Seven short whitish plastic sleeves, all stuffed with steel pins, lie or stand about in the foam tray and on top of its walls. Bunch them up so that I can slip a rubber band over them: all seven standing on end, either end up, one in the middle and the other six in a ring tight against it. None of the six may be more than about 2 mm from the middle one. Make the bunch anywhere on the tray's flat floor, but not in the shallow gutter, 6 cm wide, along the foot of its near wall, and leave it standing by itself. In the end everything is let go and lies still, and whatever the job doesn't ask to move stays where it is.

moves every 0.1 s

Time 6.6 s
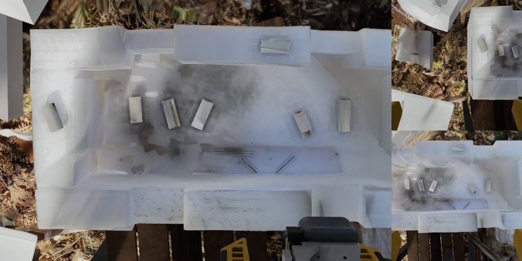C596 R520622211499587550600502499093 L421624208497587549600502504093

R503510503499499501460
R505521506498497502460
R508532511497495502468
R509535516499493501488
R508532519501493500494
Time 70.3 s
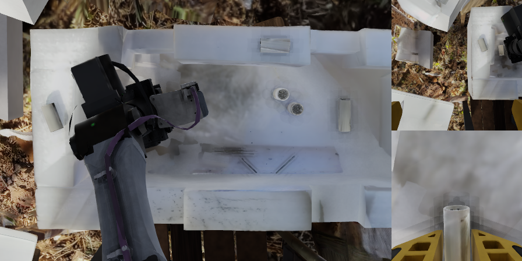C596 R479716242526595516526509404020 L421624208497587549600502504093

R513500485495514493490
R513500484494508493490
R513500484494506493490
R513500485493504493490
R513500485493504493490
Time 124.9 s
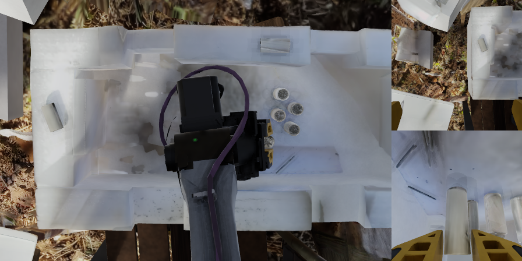C596 R527704225557582495498507600020 L421624208497587549600502504093

R509497513507498500490
R509498510506498500490
R509500509505498500490
R509502508505499500490
R507500509505499500490
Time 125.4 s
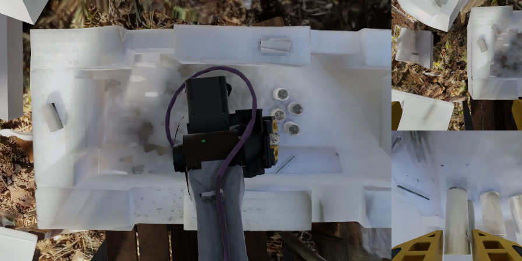C596 R529705226557582498497505600020 L421624208497587549600502504093

R505500508504499500490
R504499507503499501490
R504499506503499501490
R504499506503499501490
R503499506503499501490
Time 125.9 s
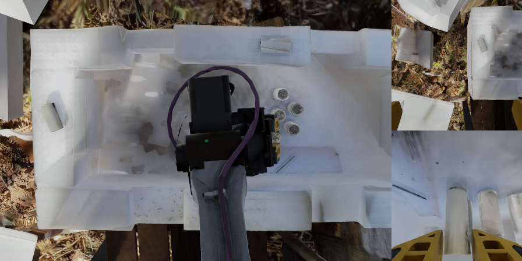C596 R530705227557582499496504600020 L421624208497587549600502504093

R502499505503499501490
R501499503
R500498502
R499497502
R499497502
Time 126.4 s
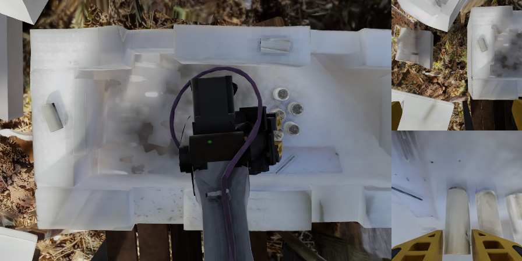C596 R531706228557582500495503600020 L421624208497587549600502504093

R499497502
R499497501
R499497501
R499497501
R499498501
hold
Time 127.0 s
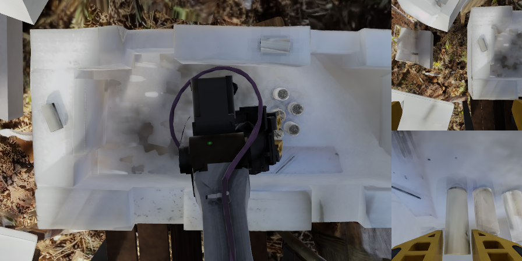C596 R531705228557582501495502600020 L421624208497587549600502504093

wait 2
R499503499
R499506499
R499506499
R500505500
R500505500500501499514
R500505500500501499511
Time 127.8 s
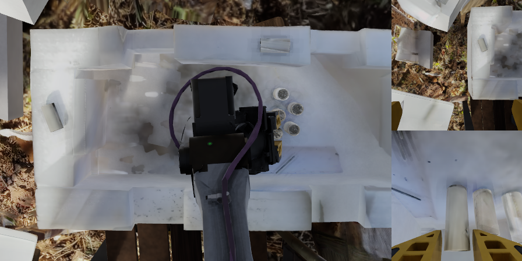C596 R530706228556583501495501600026 L421624208497587549600502504093

R499505499499500499507
R500505499
R500505499
R500504499
R498500499
R496495499
R494489499
R492483499
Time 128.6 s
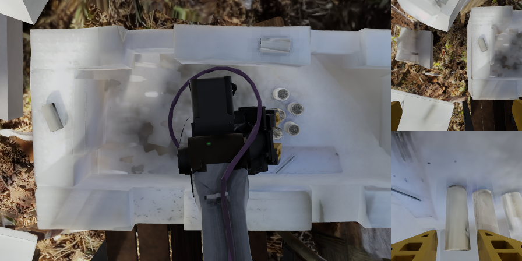C596 R530706228556583501496501600030 L421624208497587549600502504093

R490471501499500501500
R490460503500499502500
R492449508500499504518
R494444510500498506518
R494445513499497508510
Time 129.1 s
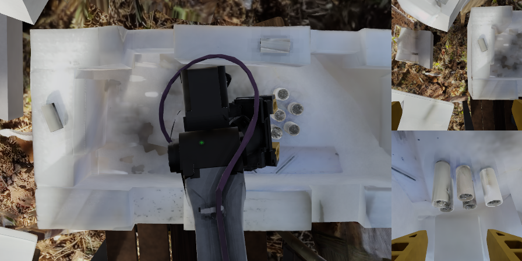C596 R528695232555583503495499600047 L421624208497587549600502504093

R495449509497496509500
R495454511494495510500
R496457513494495510500
R496460516494494511500
R495468516492493511500
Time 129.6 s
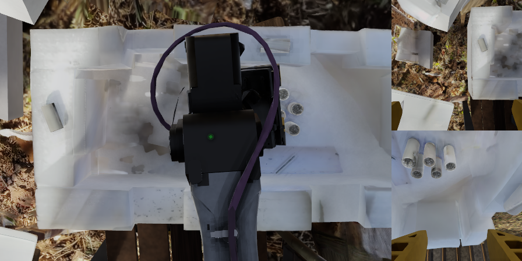C596 R526675243547588510492493599047 L421624208497587549600502504093

R495486520489493510500
R495499523488493508500
R495507512488494506500
R496511508489495506500
R497509507490496505500
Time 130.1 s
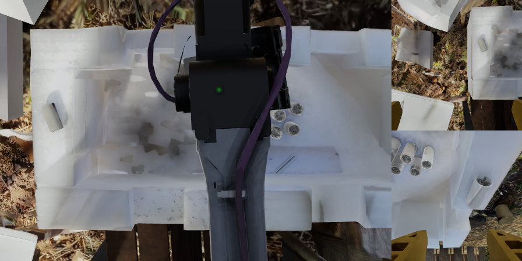C596 R525671256540591509487497599047 L421624208497587549600502504093

R498507512493497505500
R498512509493497505500
R498515502493498504500
R498513498493498504500
R498513498494499504500
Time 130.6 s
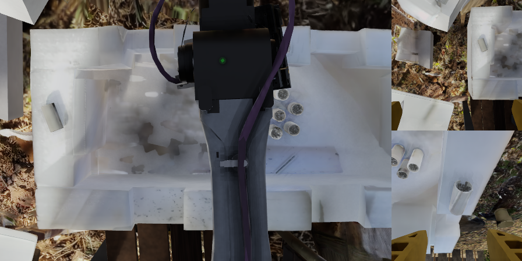C596 R524673261538592507486498599047 L421624208497587549600502504093

R498512500495499504500
R498513501495499503500
R498512499495499503500
R499512498495499503500
R498512499496499503500
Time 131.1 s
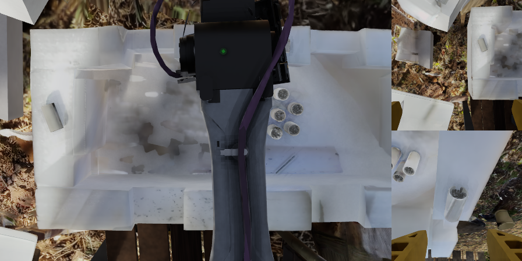C596 R524675262538592507486499599047 L421624208497587549600502504093

R498512500496500504500
R499511500496500503500
R499509499496500503500
R498508496496499503500
R498506495496499503500
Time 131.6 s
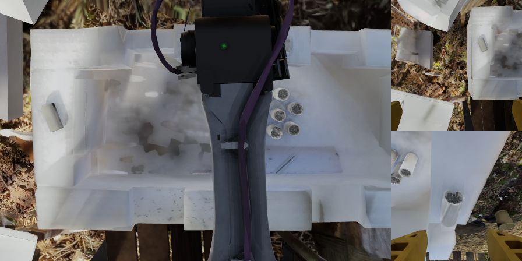C596 R524677263538592506486499599047 L421624208497587549600502504093

R498506495496499503500
R498506495496499503500
R499506496496499502500
R499505497497499502500
R499503498
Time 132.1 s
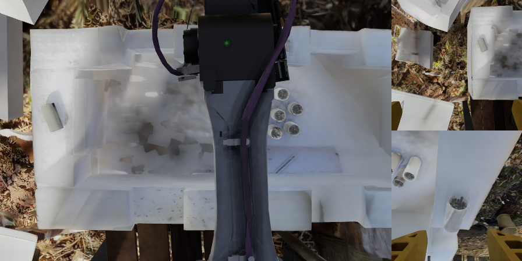C596 R524678262535593504486501599047 L421624208497587549600502504093

hold
hold
hold
hold
R502503500500506500500
R504507501500512501500
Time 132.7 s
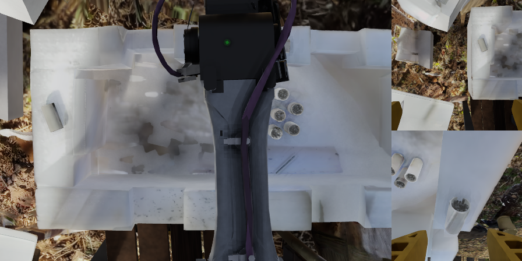C596 R524678262535594503486502599047 L421624208497587549600502504093

R505511501500514501500
R505514498499514501500
R503513495499513501500
R501508497500510501500
R501506499501509500500
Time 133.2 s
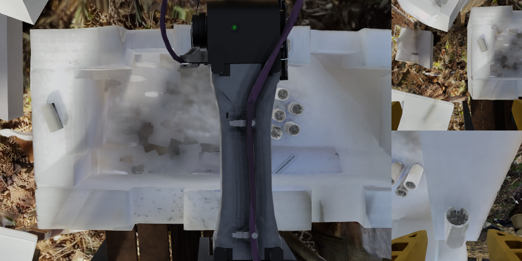C596 R525683262534594498498503600047 L421624208497587549600502504093

R501507500502508500500
R501508500501507500500
R501507500501505500500
R501507500501504500500
R501506500501504500500
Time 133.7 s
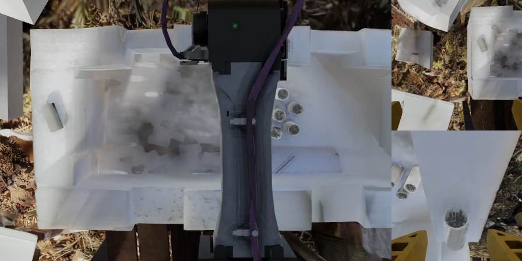C596 R525683262534594497502502600047 L421624208497587549600502504093

R501506500500503500500
R501505501501503500500
R500505501
R500504501
R500503502
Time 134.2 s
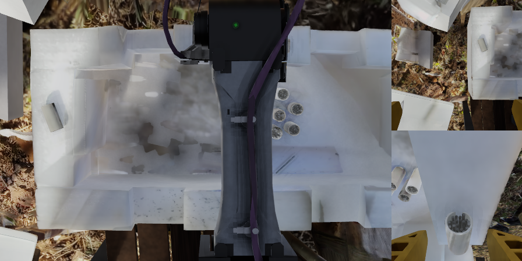C596 R526684261534594496504503600047 L421624208497587549600502504093

R500502502
R500501502
hold
hold
hold
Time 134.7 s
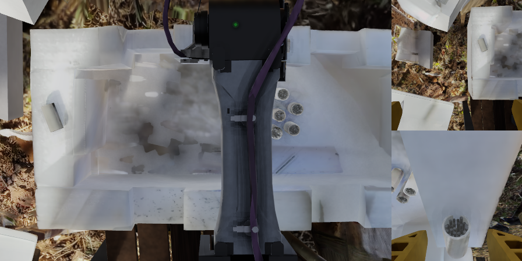C596 R526685262534594497505502600047 L421624208497587549600502504093

hold
hold
R499499500
R497500500
R497500500
R497500500
R498500500
R498500499
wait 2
R500498501
R500497501
R500497501
R500497501
R500497501
R500497501
R500497501
R500497501
R500497501
R500497501
R500497501
R500498501
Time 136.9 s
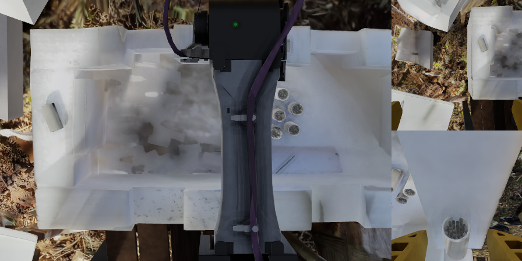C596 R526685262534594497505502600047 L421624208497587549600502504093

hold
hold
hold
hold
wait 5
R500500499500500500465
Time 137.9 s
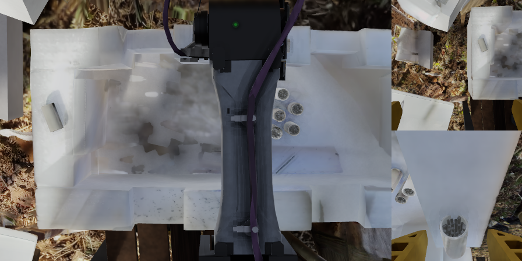C596 R526685262534594497505501600039 L421624208497587549600502504093

R500500498500500500465
R500500498500500500481
R500501499500500500493
R500500499500500500493
R500500499500500500493
R500492493500502501490
